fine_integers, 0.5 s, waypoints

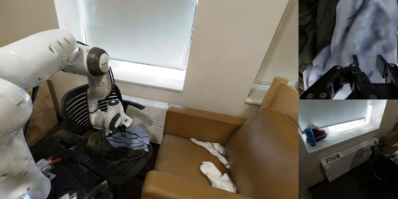R 584 192 -232, 29 7 -95, 53 82 22, 36. Camera 22 -429 526, 70 52 -48, 62 -78 7
58437,19226,-23212,8410,27429,2191,3587

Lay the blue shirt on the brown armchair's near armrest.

58780,19758,-25812,8384,27418,2292,3562
